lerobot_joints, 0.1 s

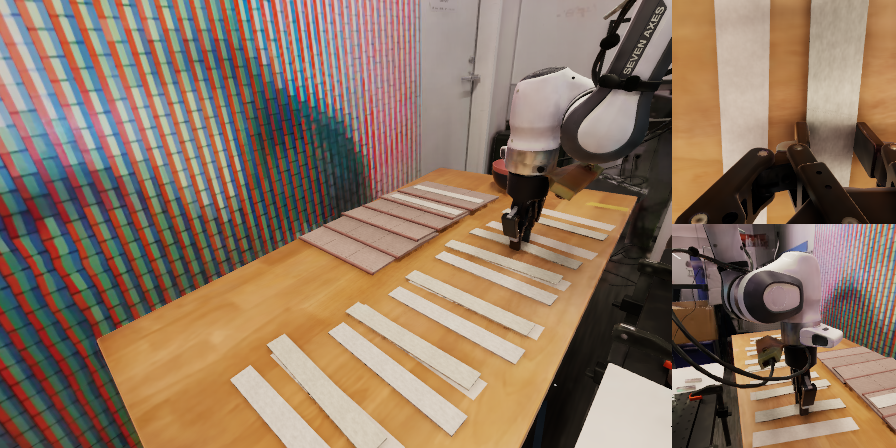R joints -16 17 10 -148 -26 164 22, 428 -27 16, 0 -7 -100, 5 100 -7, 33. Camera 187 673 396, 71 -56 -43, -65 -76 -9
{"j1.pos": -16.3, "j2.pos": 16.7, "j3.pos": 10.2, "j4.pos": -148.5, "j5.pos": -26.0, "j6.pos": 164.3, "j7.pos": 21.5, "grip.pos": 40}

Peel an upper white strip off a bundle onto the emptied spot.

{"j1.pos": -16.7, "j2.pos": 16.1, "j3.pos": 10.7, "j4.pos": -148.7, "j5.pos": -25.4, "j6.pos": 163.8, "j7.pos": 21.1, "grip.pos": 59}
